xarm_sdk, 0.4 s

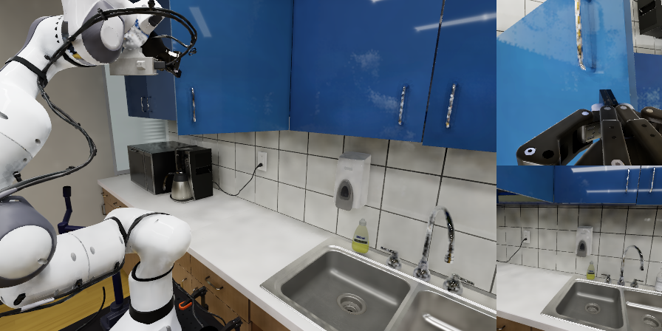R 179 110 765, 82 38 -43, -42 91 1, 0. Camera -239 -634 675, 67 70 -23, 72 -69 0
arm.set_servo_cartesian([179.0, 109.5, 765.2, 178.1, 64.7, -157.0])
arm.set_gripper_position(0)

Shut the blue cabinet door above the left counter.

arm.set_servo_cartesian([229.0, 125.5, 768.7, 179.4, 65.1, -154.4])
arm.set_gripper_position(1)
